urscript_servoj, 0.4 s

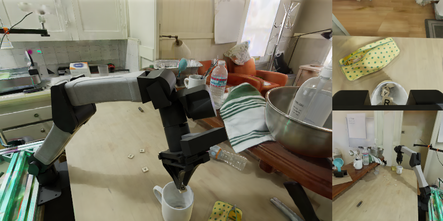R joints -44 130 141 -76 24 40, 318 -373 135, -2 -55 -83, -100 0 3, 16. Camera 125 -590 488, 48 74 -47, 85 -53 3
servoj([-0.7756, 2.2698, 2.4568, -1.3327, 0.4216, 0.6947])
rq_move(201)

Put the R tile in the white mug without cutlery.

servoj([-0.8154, 2.1935, 2.1950, -1.1315, 0.3477, 0.6221])
rq_move(225)
